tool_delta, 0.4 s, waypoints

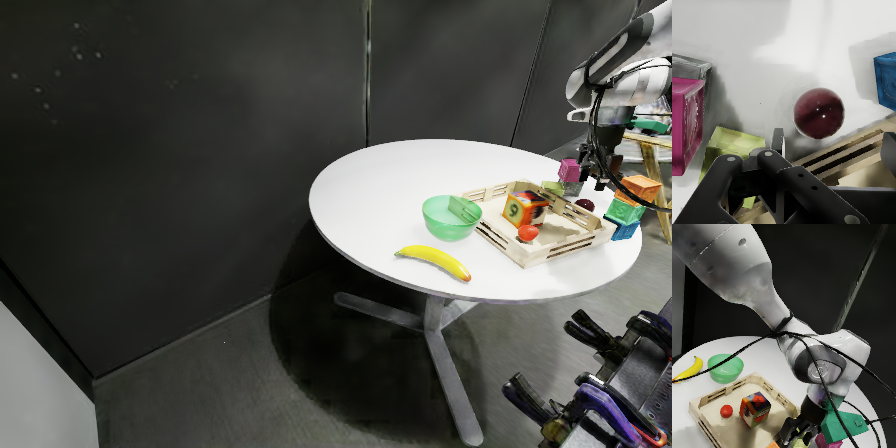R 697 446 814, 3 99 -14, -9 -13 -99, 74. Camera 542, -2 56 83, 100 4 0

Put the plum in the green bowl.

R499501573498501502501
